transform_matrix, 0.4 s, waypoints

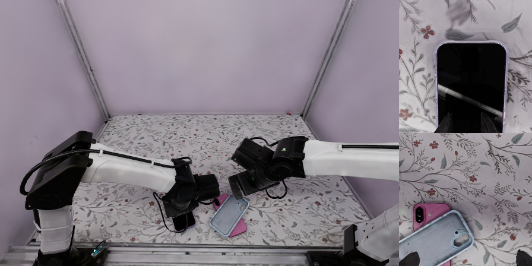R 196 -135 113, 40 14 -91, 36 -93 1, 93. L 161 91 32, 31 16 -94, 39 -92 -3, 31. Camera -175 4 651, 76 2 -65, 2 -100 -2
right matrix: 0.843 0.363 0.398 0.196 0.334 -0.932 0.142 -0.135 0.422 0.013 -0.906 0.113; gripper: 0.093
left matrix: 0.867 0.391 0.309 0.161 0.358 -0.920 0.160 0.091 0.346 -0.028 -0.938 0.032; gripper: 0.031

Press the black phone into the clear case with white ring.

right matrix: 0.842 0.363 0.398 0.196 0.333 -0.932 0.144 -0.135 0.423 0.011 -0.906 0.113; gripper: 0.094
left matrix: 0.865 0.390 0.316 0.162 0.363 -0.921 0.144 0.089 0.347 -0.010 -0.938 0.035; gripper: 0.030
